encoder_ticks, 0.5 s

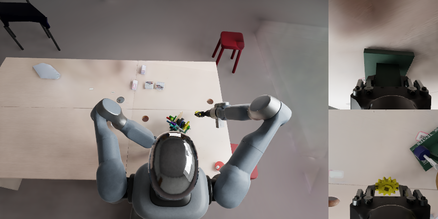R joints 59 58 -139 94 -42 1 11, 565 -220 74, 43 36 -82, -32 92 24, 52. L joints -30 -72 103 -117 63 18 56, 418 -51 36, 59 -31 -74, 46 89 0, 52. Camera -116 27 1247, 52 0 -85, 2 -100 1
2719,2708,464,3117,1574,2055,2177,52,1705,1225,3215,721,2770,2248,2682,52

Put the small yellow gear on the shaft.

2776,2560,460,3205,1640,2072,2282,10,1744,1209,3170,741,2750,2284,2765,8
